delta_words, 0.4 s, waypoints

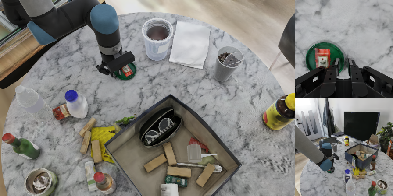R -122 790 515, 0 100 0, -83 0 -56, 17. Camera 819, 0 89 45, 100 0 0

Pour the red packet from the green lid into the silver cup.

R down 6 away 1 open 1
